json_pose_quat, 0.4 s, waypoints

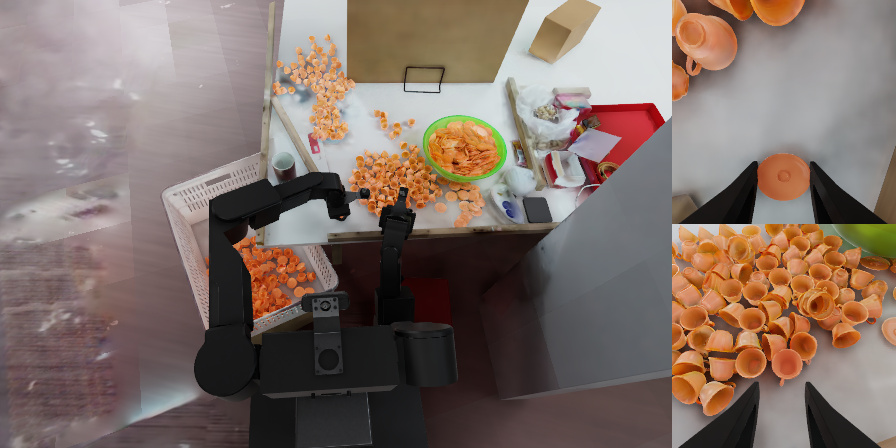R 479 -237 327, 74 -24 -63, -30 -95 0, 33. L 502 -53 289, 1 -16 -99, -99 -11 0, 37. Camera -123 -20 1371, 48 -1 -88, -5 -100 -2
{"right": {"position": [0.479, -0.237, 0.327], "rotation": [0.067, 0.893, -0.137, 0.423], "gripper": 0.033}, "left": {"position": [0.502, -0.053, 0.289], "rotation": [0.056, 0.742, -0.666, 0.058], "gripper": 0.037}}

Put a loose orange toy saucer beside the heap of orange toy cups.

{"right": {"position": [0.479, -0.240, 0.328], "rotation": [0.068, 0.893, -0.141, 0.422], "gripper": 0.034}, "left": {"gripper": 0.000}}
